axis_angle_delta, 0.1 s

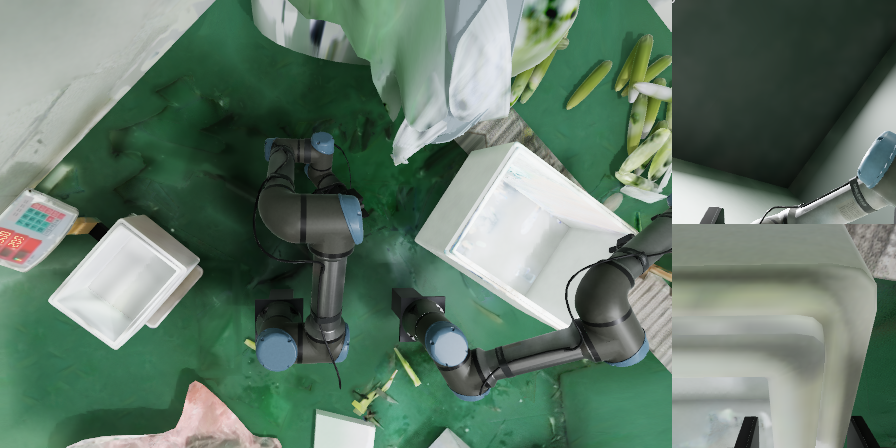R 238 -959 288, -43 27 -86, -53 -85 0, 51. L 338 -8 369, -62 -44 65, -75 7 -66, 88. Camera 448 199 1441, -9 -11 -99, 2 -99 11

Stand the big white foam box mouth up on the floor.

right rotation: 0.93 0.29 0.20 0.1; gripper: 8.8
left position: 0.0 0.0 0.0; rotation: 0.00 0.75 0.66 0.1; gripper: 8.8
